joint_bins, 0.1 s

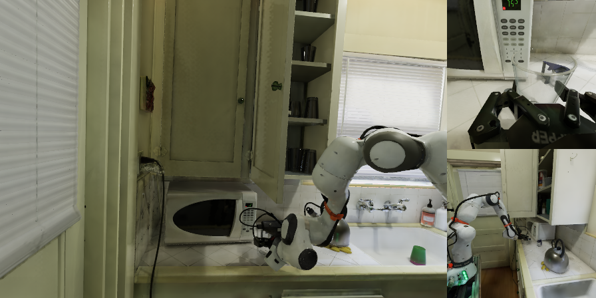R joints 41 37 -14 -118 -133 129 -12, 671 210 75, 95 -16 -25, -17 -99 0, 77. Camera -164 802 540, 92 -39 -5, -39 -92 6

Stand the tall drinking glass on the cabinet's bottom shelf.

128 125 127 126 128 128 127 106
